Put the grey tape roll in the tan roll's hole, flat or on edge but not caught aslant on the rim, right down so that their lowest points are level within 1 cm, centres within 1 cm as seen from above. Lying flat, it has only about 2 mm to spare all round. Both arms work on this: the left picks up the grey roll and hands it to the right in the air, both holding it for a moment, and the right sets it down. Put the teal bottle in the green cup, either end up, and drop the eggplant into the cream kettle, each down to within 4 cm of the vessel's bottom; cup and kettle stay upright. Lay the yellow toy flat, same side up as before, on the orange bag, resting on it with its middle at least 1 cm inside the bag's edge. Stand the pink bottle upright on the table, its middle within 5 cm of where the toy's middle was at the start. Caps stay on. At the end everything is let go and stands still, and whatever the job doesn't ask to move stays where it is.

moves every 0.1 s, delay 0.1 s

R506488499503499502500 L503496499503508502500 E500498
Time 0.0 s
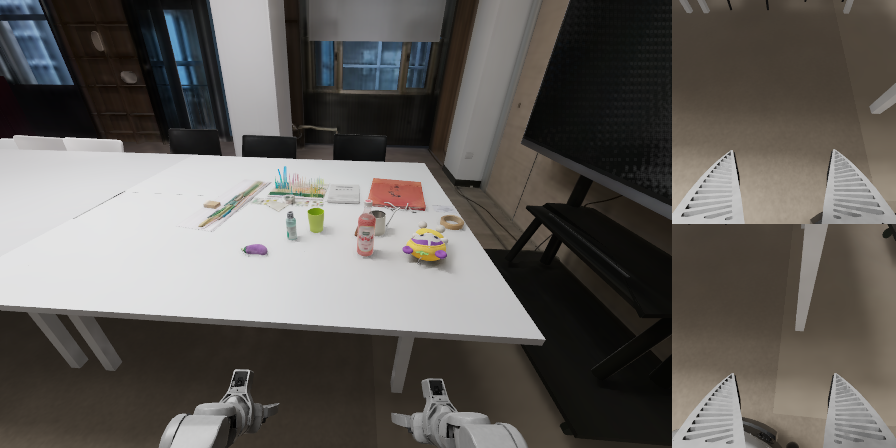C530 R554718344497587550600504500119e548612225 L440714351497585552600504499119e429611229 E500530

R513476497506497504500 L506492498506516505500
R523463493509496506500 L505489495509525509500
R528454491511494508500 L507486494511531511500
R531449490513493509500 L507484492513535512500
R531448489513493508500 L508484492513536513500
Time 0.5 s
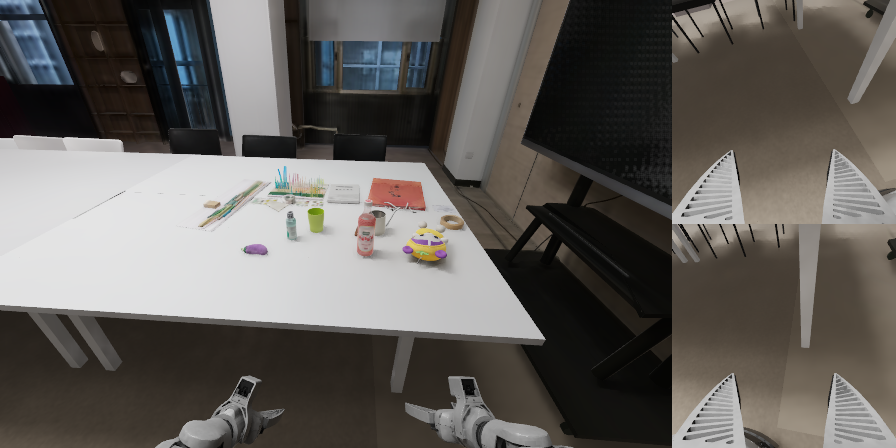C530 R565698343482575563598516510119e559610213 L447707350513576564589519459119e414605224 E500530

R529448490511494507500 L509485491513536513500
R528448491510494506500 L510485491513536512500
R528447495509494505500 L511484491513537512500
R528447497507495504500 L511484492513537513500
R528446500506495503500 L511483494514537513500
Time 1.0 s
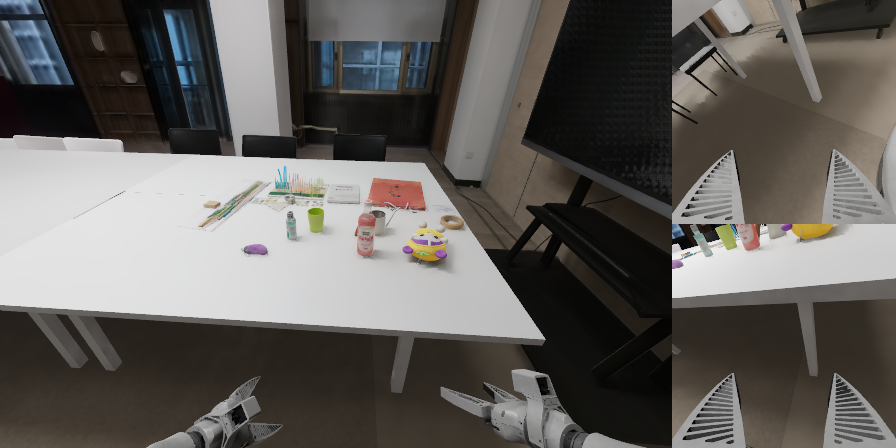C530 R582668341467559574594523523119e575605204 L454698345543565563537551422119e393591230 E500530

R528447501505495502500 L511481496514536512500
R528448501505496502500 L511481497513536512500
R527448501505496502500 L511480498514536512500
R526449501505495502500 L510479499514537511500
R526449502504494501500 L510478500514536511500
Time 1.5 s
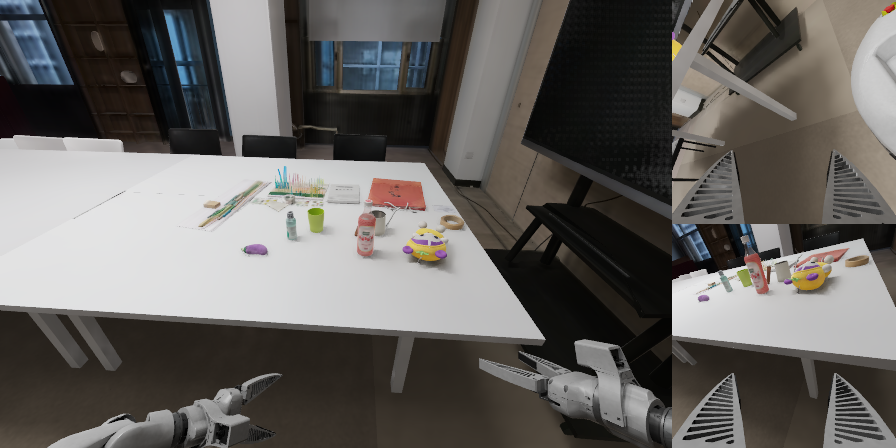C530 R595643341460551576592524532119e588601206 L461691340564563544481568429119e386582245 E500530

R523454506503491499481 L509474505515536511500
R518457509502487497481 L510473505515536511500
R513463511500483494464 L505466511514535513500
R509466514499481491474 L501461515513534514500
R507472514499482491469 L496453522513534516500
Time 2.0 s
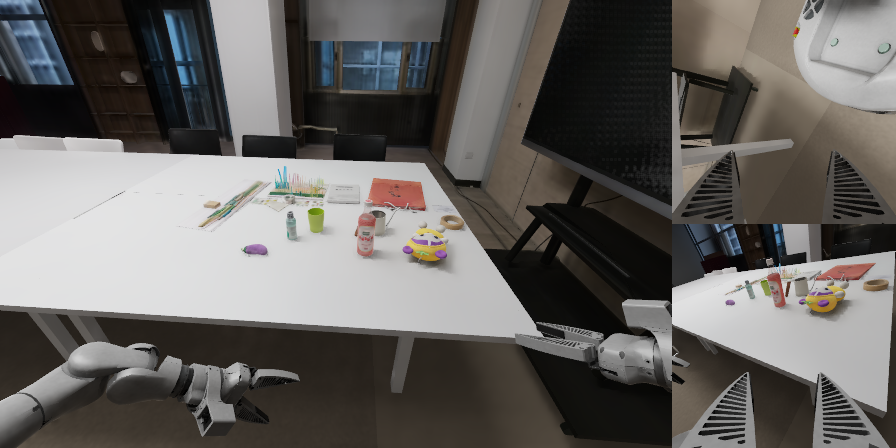C530 R603624344446553566583519553069e606592216 L464680340568571516433570474119e386573266 E500530

R506479512499485492484e538460527 L493447526513534517500
R505488508500492495492e526468511 L493443530514534517500
R502498501499497497500 L493442531514534518500e509442555
R500503498 L494440531514534517500e511421556
L484432541516534519500e515406551
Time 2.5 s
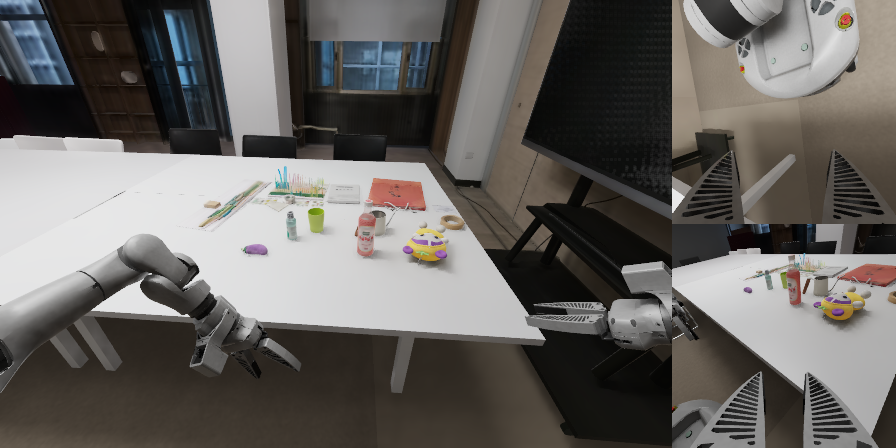C530 R605618347442558558576513563052e618580224 L462661346549587495417548530119e391553289 E500530

Re506489495 L483426545518536520500e523404543
Re507487494 L484424543518538521500e528409534
R501503498 L482429532516539520493e526418521
L481439519513538519493e522429509
L475459498508535517480
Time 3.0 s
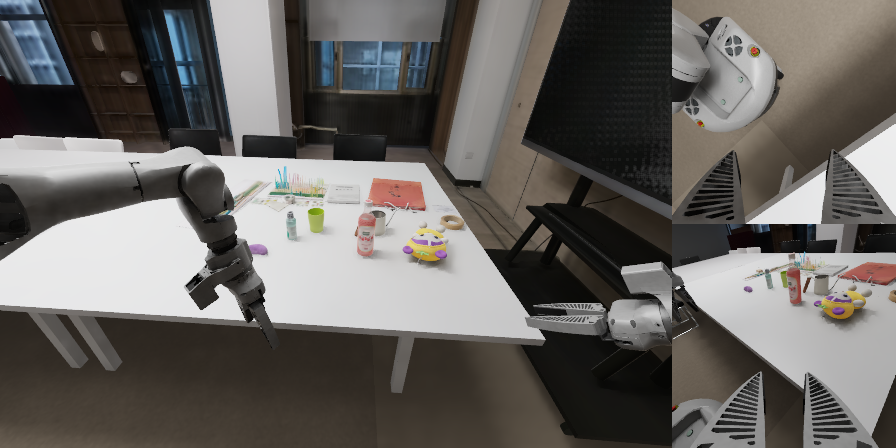C530 R605619347442558557576514563052e620577223 L449635355510599495448509585107e401517302 E500530

Re506488496 L470473484504534517484
Re507487495 L465482474501532517476
R500502499 L465486471501531516485e510455487
L471489474501526513482e511458487
L478486484502522511492
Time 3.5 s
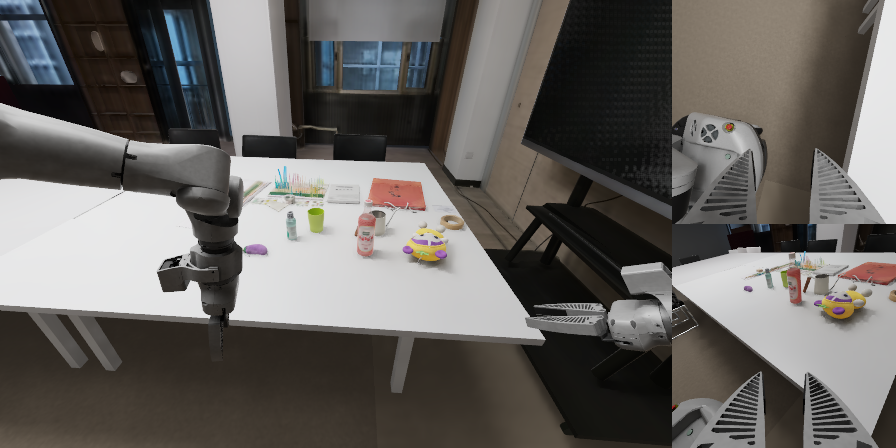C530 R605619347442558557576514563052e621575222 L431631341482598496491502600073e404500300 E500530

L489491495502512506495
Re503493498 L499495499500504501500
Re503494498 L501498502
L500499502
L500499502
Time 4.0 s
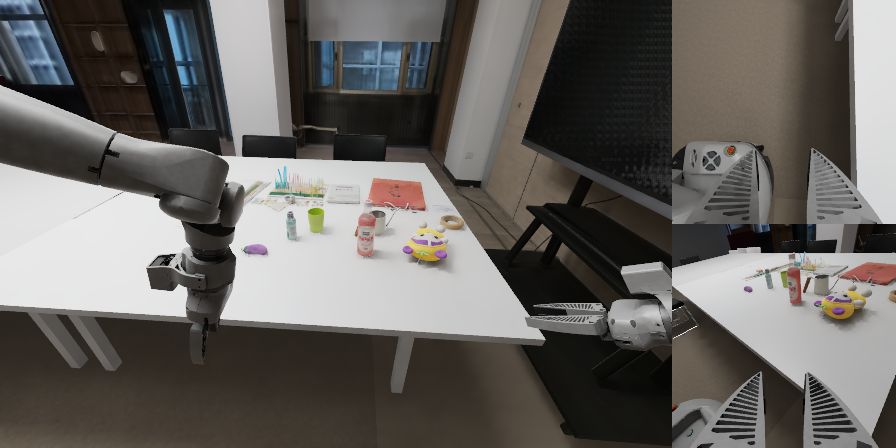C530 R605618347442558557576514563052e621574221 L429629340477597500501501600067e406494297 E500530

hold
hold
hold
hold
hold
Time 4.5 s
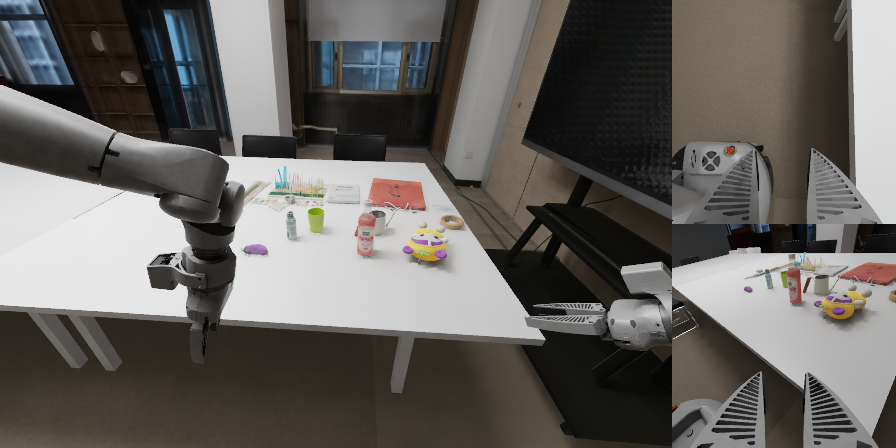C530 R604618347442558557576514563052e621573222 L429629340477597500502501600067e406494298 E500530

B505500501
B510500501
B515500501
B518500501
B520501501
B521501501
B521501501
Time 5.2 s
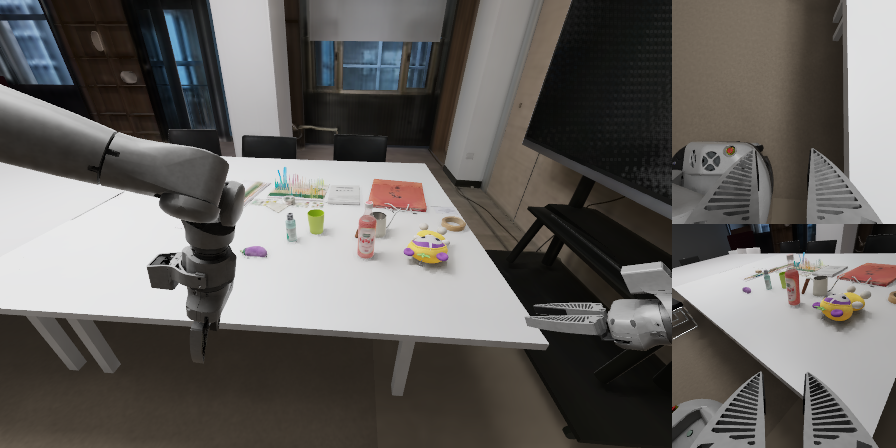C530 R608615350441558557576514564052e626571225 L432626341477597499501501600067e410491299 E500530

B522501501
B522501501
B522501501
B522501501
B522501501
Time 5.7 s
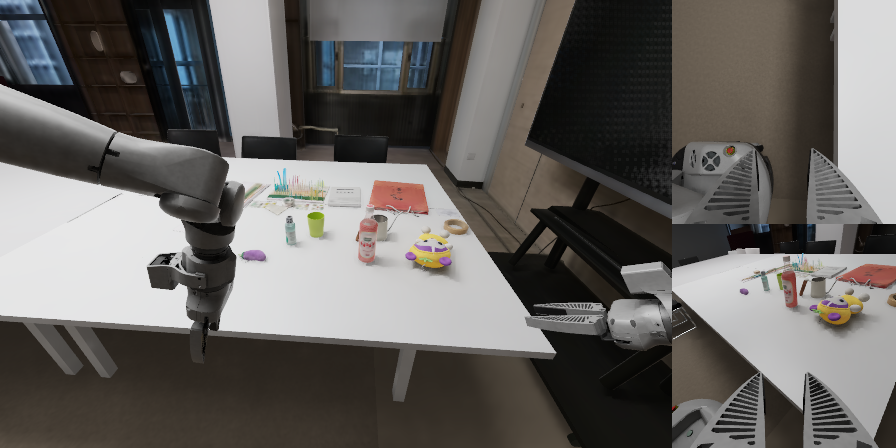C531 R604616350442558558577514563052e620571225 L428627344477597500502501600067e405492302 E500530

B522501501
B522501501
B522501501
B522501501
B522502501
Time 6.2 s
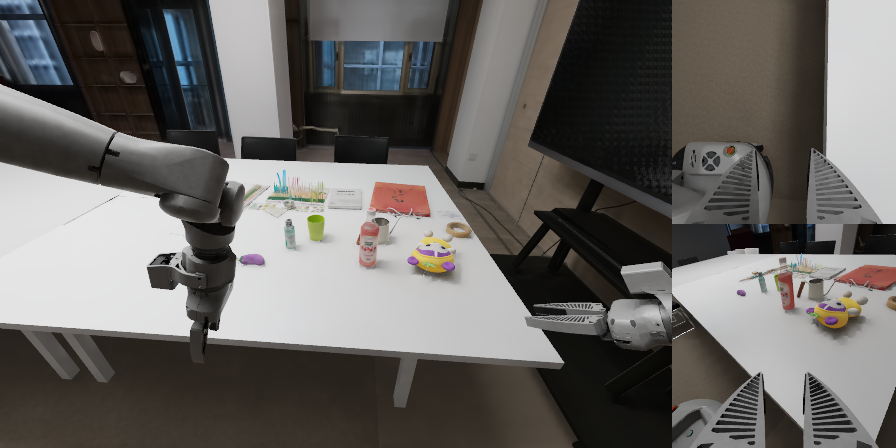C530 R607617353441558557575514564052e625572228 L431627344477597499500501600067e409492301 E500530

B522502501
B521502501
B521502501
B521502501
B522502501
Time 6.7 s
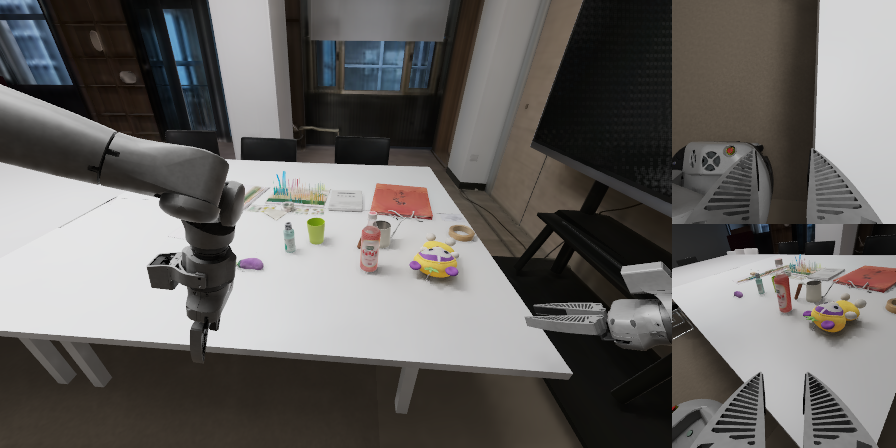C531 R608617353440558556575514565052e628573228 L433628341477597499499501600067e411493298 E500530

B522502501
B522502501
B522502501
B522502501
B522502501
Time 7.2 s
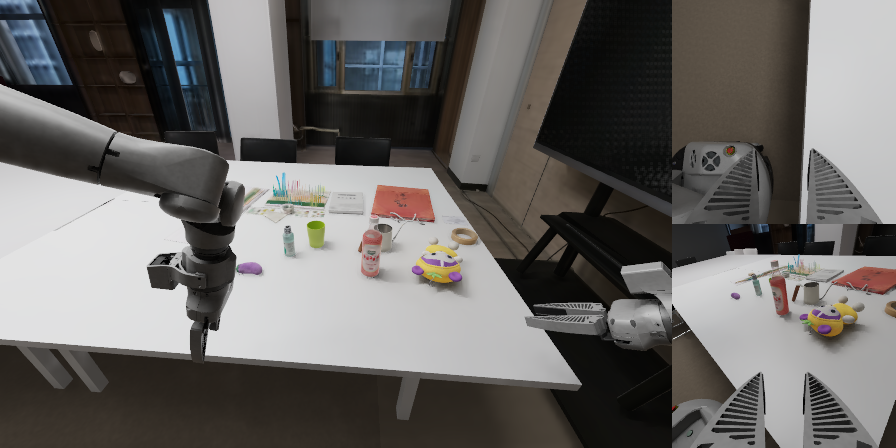C530 R604621349442558557576514563052e621576224 L428632342477597500502501600067e406497300 E500530

B522502501
B522502501
B522502501
B522502501
B521502501
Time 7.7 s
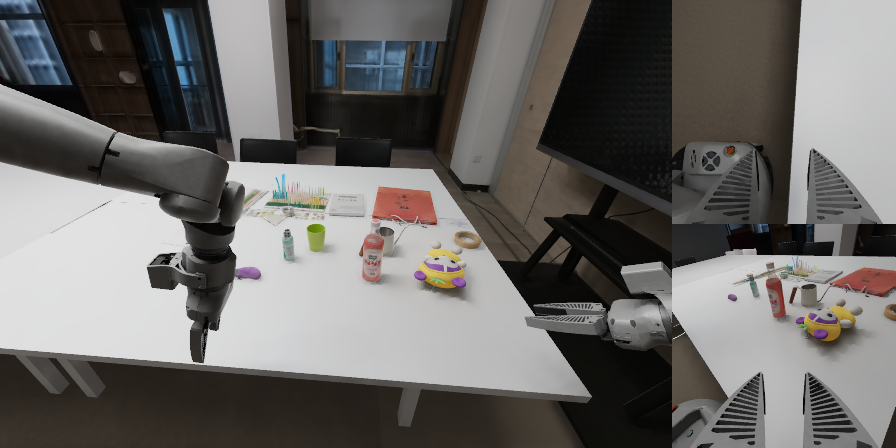C530 R606619351441558557575514564052e624575225 L430630341477597499500501600067e408495298 E500530

B521502501
B521501501
B522501501
B522501501
B522502501
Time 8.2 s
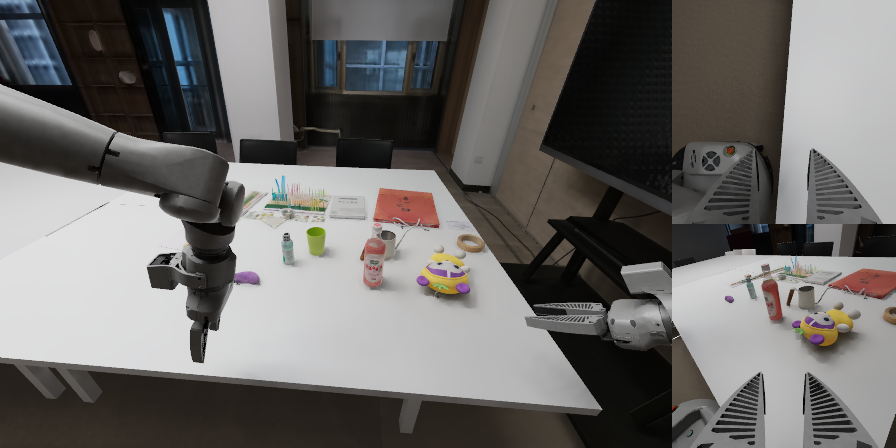C530 R609619352442558557576514564052e626574227 L433629344477597500501501600067e411494301 E500530

B522502501
B522502501
B522502501
B522502501
B522502501
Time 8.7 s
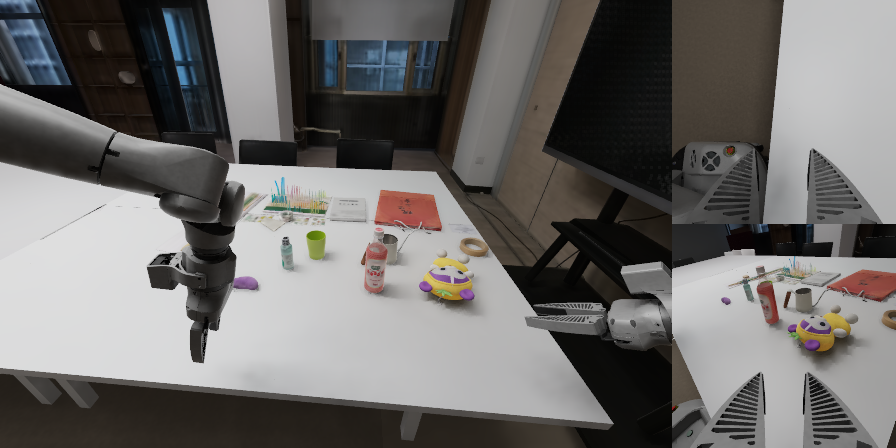C530 R606617357441558557575514564052e625572231 L431627347477597499500501600067e409492304 E500530

B522502501
B522502501
B521502501
B521502502
B521502501
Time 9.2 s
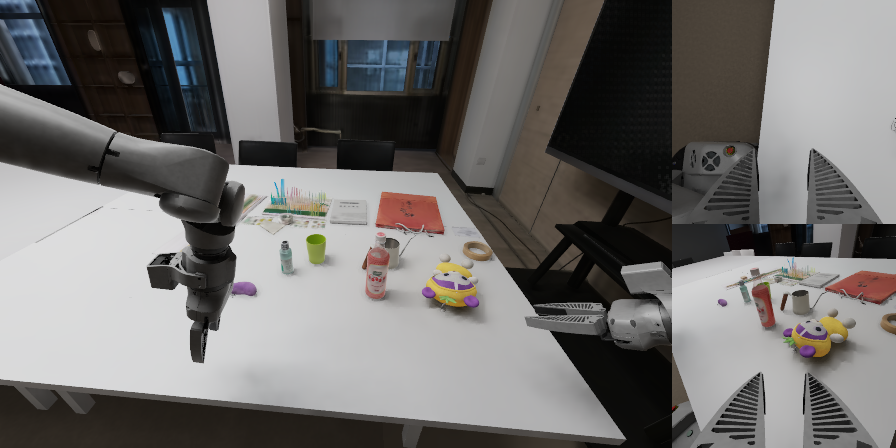C531 R610621350440558556574514565052e631576225 L435631338477597499499501600067e413496295 E500530

B522502501
B522502501
B522502501
B522502501
B522502501
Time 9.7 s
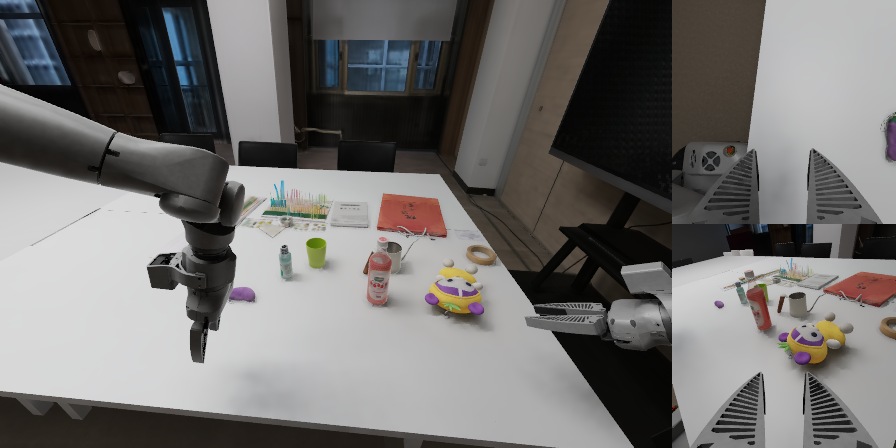C530 R604614352441558556575514565052e623570226 L428625341477597499500501600067e407490298 E500530

B522502501
B522502501
B522502501
B522502501
B522502501
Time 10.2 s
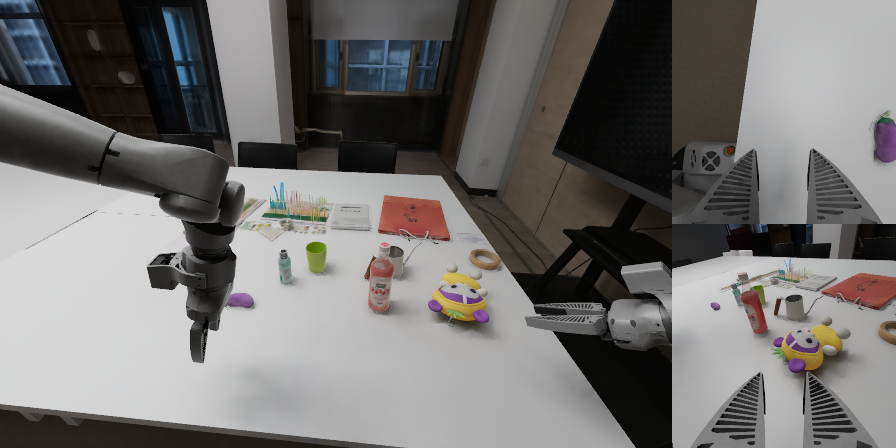C530 R606617351442558558577514563052e622572225 L430628345477597500502501600067e408493302 E500530

B521501501
B521501501
B521502501
B522502501
B522502501
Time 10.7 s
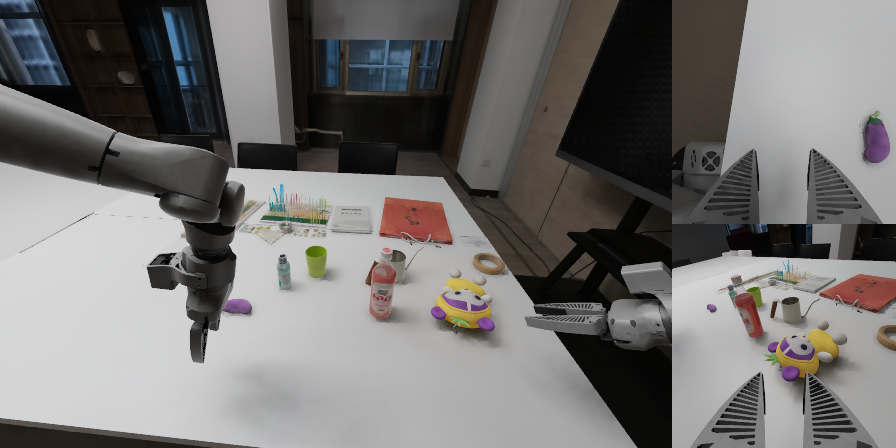C530 R608618351441558556575514564052e627573226 L433628342477597499500501600067e411493299 E500530

B522502501
B522502501
B522502501
B522502501
B522502501
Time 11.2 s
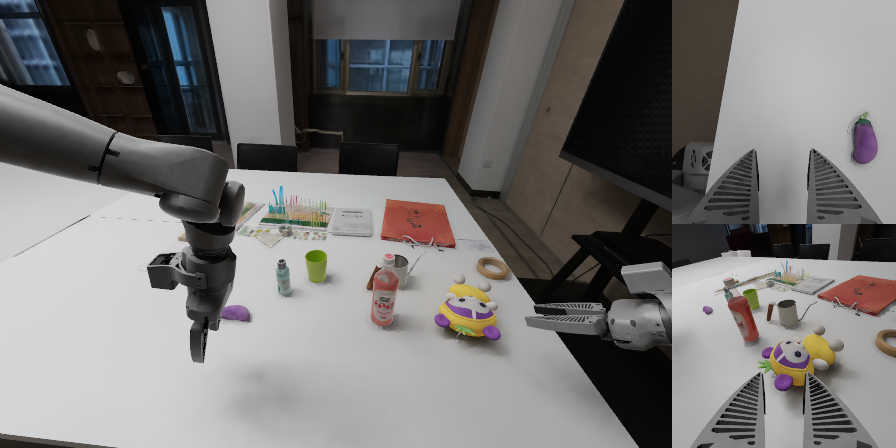C530 R610619352441558556575514565052e629574227 L435629342477597499500501600067e413494299 E500530

B522502501
B522502501
B522502501
B522502501
B521502501
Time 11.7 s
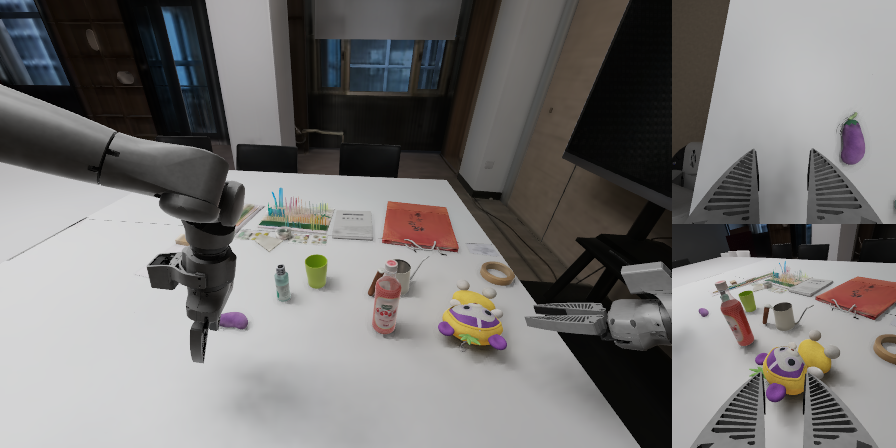C530 R606616357441558556575514565052e626571232 L431626346477597499500501600067e409491303 E500530

B521502501
B521502501
B522502501
B522501501
B522501501
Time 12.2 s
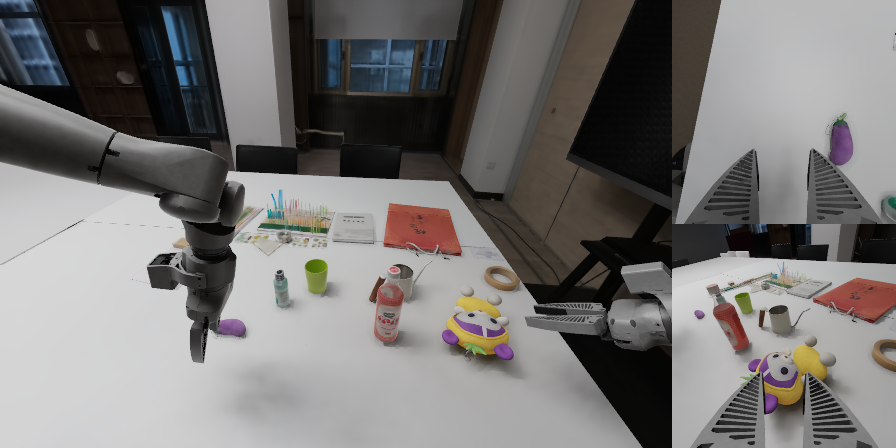C530 R608617354441558556575514565052e627572228 L432627343477597499500501600067e411492300 E500530

B522502502
B522502501
B522502501
B522502501
B522502501
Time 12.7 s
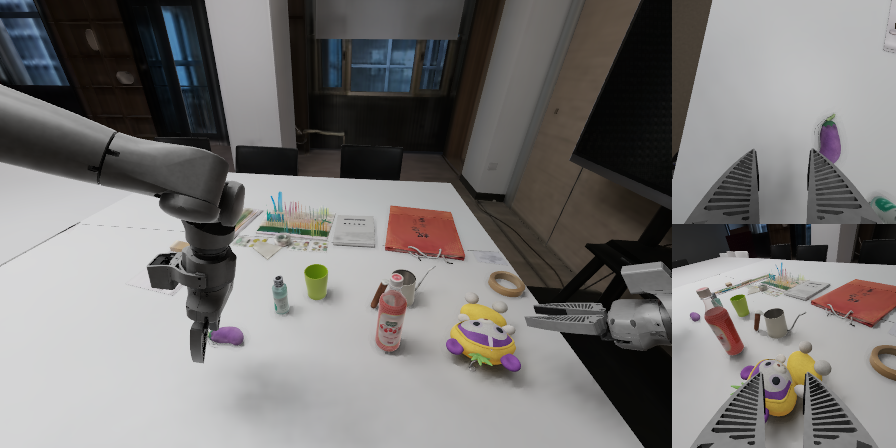C529 R605613351442558558577514563052e621569225 L429624345477597500502501600067e406489303 E500530

B522502501
B522502501
B522502501
B521502501
B521502501
